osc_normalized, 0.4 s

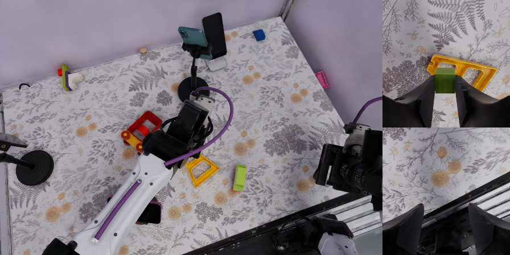R 137 -380 129, 33 -20 -92, -51 -86 0, 61. L 345 -67 101, 37 -36 -86, -65 -76 3, 24. Camera 149 -6 782, 33 -10 -94, -30 -95 0

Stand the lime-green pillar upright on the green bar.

[0.000, 0.000, 0.000, 0.000, 0.000, 0.000, -0.38, -0.232, -0.160, 0.010, 0.021, 0.009, 0.104, 1.00]
